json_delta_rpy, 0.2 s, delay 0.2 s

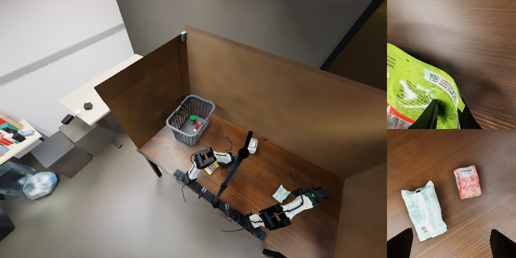R 305 -457 193, 34 -23 -91, -56 -83 0, 75. L 279 118 43, 19 33 -93, 8 -94 -32, 18. Camera -250 27 1274, 46 33 -82, 58 -82 0

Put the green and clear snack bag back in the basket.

{"right": {"grip": 0.73}, "left": {"position": {"x": -0.4, "y": 0.2, "z": 12.7}, "rotation": {"roll": 0.0, "pitch": 0.0, "yaw": 0.1}, "grip": 0.00}}
